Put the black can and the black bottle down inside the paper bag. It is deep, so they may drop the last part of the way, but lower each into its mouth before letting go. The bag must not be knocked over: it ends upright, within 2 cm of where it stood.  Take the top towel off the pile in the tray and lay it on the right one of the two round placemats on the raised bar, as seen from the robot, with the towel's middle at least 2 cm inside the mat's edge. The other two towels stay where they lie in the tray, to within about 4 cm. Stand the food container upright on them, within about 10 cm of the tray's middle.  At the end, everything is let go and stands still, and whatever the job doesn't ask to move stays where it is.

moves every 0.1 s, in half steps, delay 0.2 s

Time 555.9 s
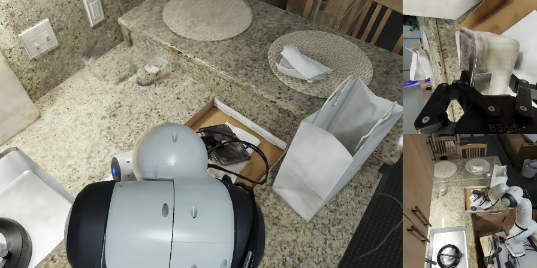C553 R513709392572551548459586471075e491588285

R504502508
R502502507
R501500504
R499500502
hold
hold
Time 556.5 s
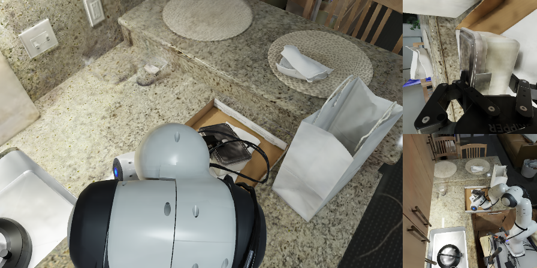C553 R514710393571550549459587471075e492589286

R500500500499500502515
R500500500499500502515
R500500500499500502515
R499502496499500502509
R498504493
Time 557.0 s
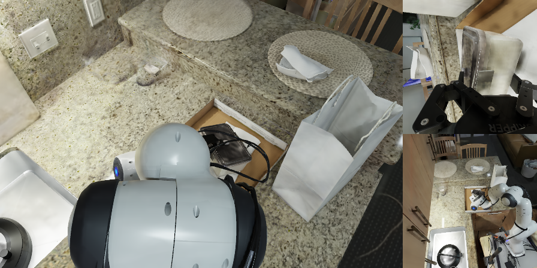C553 R514709394571550550459587471084e492589286

R498506493
R499504491
R499504491
R499504491
R498502493
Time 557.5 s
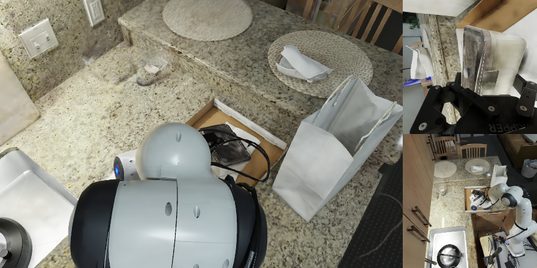C553 R514709394571550550459586471090e492589286

R500500494
R487508487
R473514479
R454504466
R442488458
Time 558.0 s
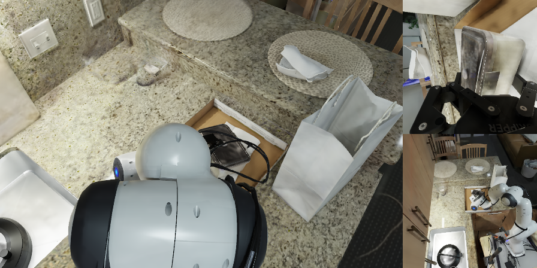C553 R513711393570551550458586470090e491588285

R447438461497504501500
R458396463496506505500
R471358467493504508500
R477342469491502510500
R482338467488500511500
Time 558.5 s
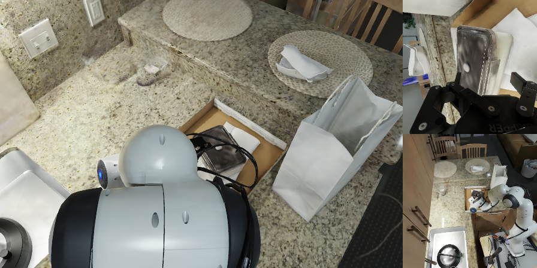C553 R504705389568554549455584470090e489584280

R480342464485500512500
R485392468489500509500
R491440476492498506500
R494486481493498502500
R496512486492500504500
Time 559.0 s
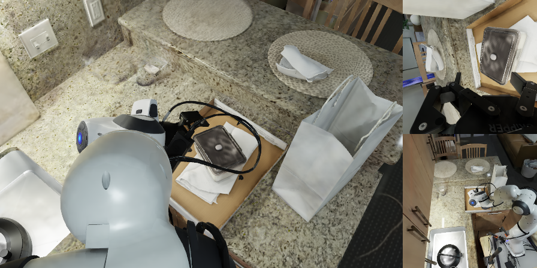C553 R500677386566560547450580468090e483573261

R496518492492500504500
R497512497494500504500
R496508501
R497504503
R497502503
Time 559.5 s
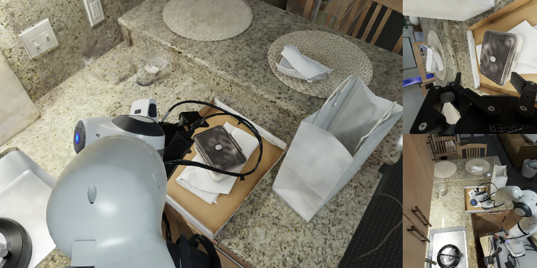C553 R500676384565561546450579466090e482571258

R497502503
R499500504
R501500504
R501500504
R501500504
R499500504
R499502504
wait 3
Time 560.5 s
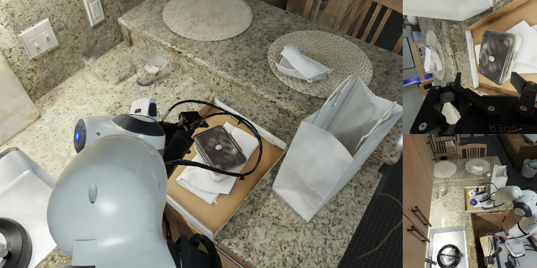C553 R500677384564562545449579465090e482571258

hold
hold
hold
hold
hold
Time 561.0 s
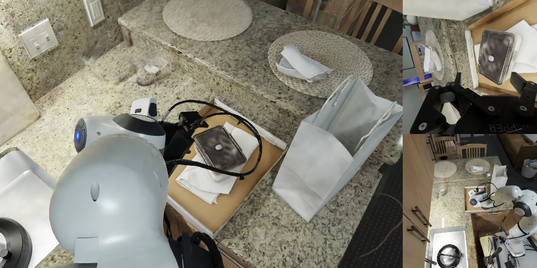C553 R500677384564562545449578465090e482572259

hold
hold
hold
hold
hold
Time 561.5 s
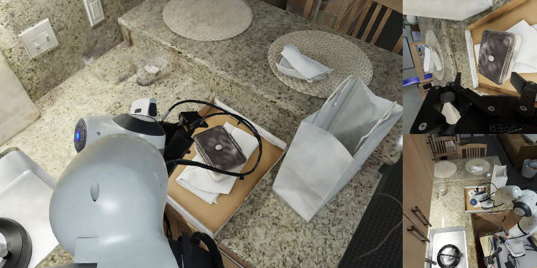C553 R500677384564562545449578465090e482572259

hold
hold
hold
hold
hold
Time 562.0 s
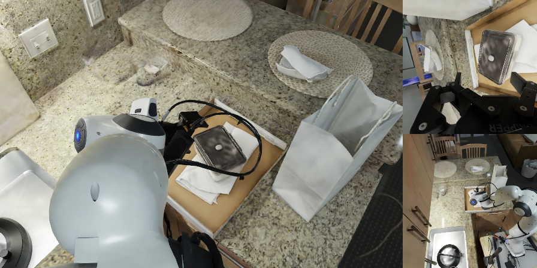C553 R500677384564562545449578465090e482572259

done
